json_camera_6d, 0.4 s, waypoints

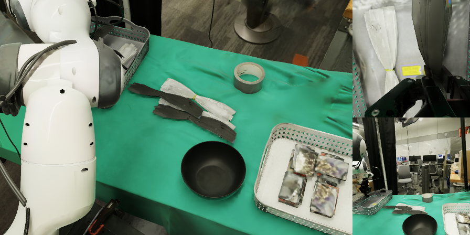R -308 -213 1208, 6 61 79, -89 -33 32, 13. Camera 961, 0 -56 -83
{"arm": {"position": [-0.308, -0.213, 1.208], "rotation": [-0.457, 0.723, -0.518, -0.888, -0.334, 0.317], "gripper": 0.013}}

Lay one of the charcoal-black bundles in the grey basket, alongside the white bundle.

{"arm": {"position": [-0.323, -0.199, 1.281], "rotation": [-0.398, 0.769, -0.500, -0.916, -0.303, 0.264], "gripper": 0.004}}
